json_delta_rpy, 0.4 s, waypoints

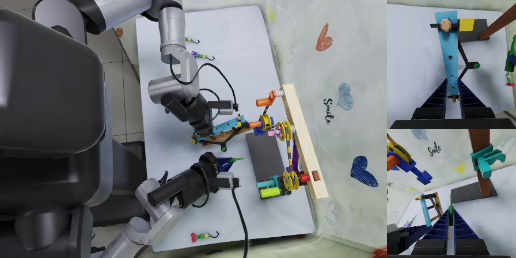R 384 -69 188, 81 36 -46, 12 -87 -47, 12. L 346 52 142, 43 -21 -88, -9 -98 18, 26. Camera 254 -169 970, 3 27 -96, 99 -12 0

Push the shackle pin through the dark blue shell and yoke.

{"right": {"position": {"x": 25.8, "y": 59.6, "z": 49.0}, "rotation": {"roll": 5.4, "pitch": 10.3, "yaw": 3.7}, "grip": 0.00}, "left": {"position": {"x": 17.7, "y": -18.9, "z": -0.7}, "rotation": {"roll": -16.4, "pitch": -8.7, "yaw": 16.8}, "grip": 0.11}}
